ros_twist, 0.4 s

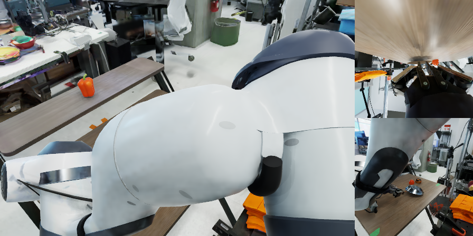R 623 105 46, -12 -85 -52, 98 -17 6, 22. Camera 254 406 586, 50 -60 -62, -77 -64 0

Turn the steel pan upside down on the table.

twist: {linear: {x: -0.001, y: 0.001, z: 0.000}, angular: {x: 0.00, y: -0.01, z: -0.01}}
gripper: {position: 0.000}
